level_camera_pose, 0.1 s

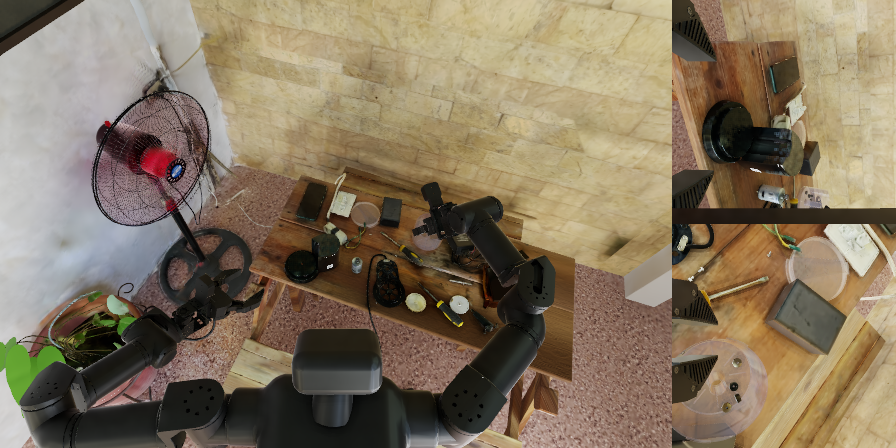R 309 1132 726, -14 90 40, 94 0 34, 29. L -247 1105 521, 58 42 70, 77 0 -64, 99. Camera 1244, 1 83 55, 100 -1 0
R577783431486590540594500534029 L438776380558542570577500436099

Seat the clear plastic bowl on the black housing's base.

R577785432486591540594500534030 L438776380558542570577500436098
